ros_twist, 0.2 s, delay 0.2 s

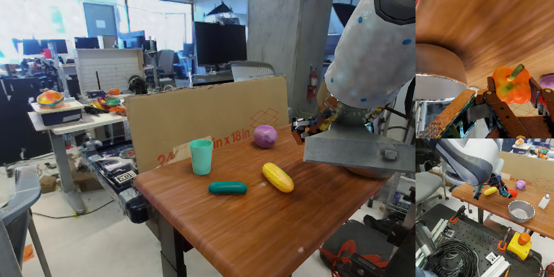R 517 -35 58, 46 -53 -71, 76 65 1, 41. Camera 275 431 253, 76 -55 -35, -59 -81 -1

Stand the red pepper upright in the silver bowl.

twist: {linear: {x: 0.000, y: 0.000, z: 0.000}, angular: {x: 0.00, y: 0.00, z: 0.00}}
gripper: {position: 0.000}
